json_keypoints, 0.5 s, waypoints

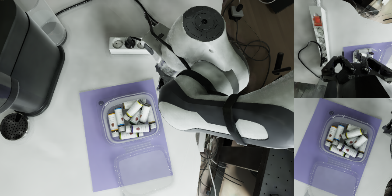R 561 -144 104, 15 5 -99, -33 94 0, 56. Camera 537 54 798, 6 -19 -98, -95 -31 0
{"arm": {"points": [543.0, -149.9, 222.9, 573.3, -179.9, 104.5, 548.0, -108.5, 104.1]}}

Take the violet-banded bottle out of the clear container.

{"arm": {"points": [588.6, 13.9, 210.1, 601.7, -21.8, 90.1, 574.8, 49.1, 90.1]}}
